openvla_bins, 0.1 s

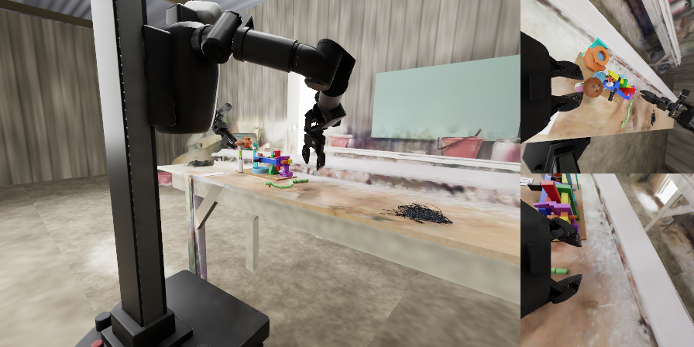R 240 -31 1210, 5 83 56, 52 46 -72, 69. L -135 -146 1437, 62 77 -17, -43 15 -89, 30. Camera 258, 0 -98 -18

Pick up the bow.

119 134 117 119 128 138 190 128 128 128 128 128 128 83
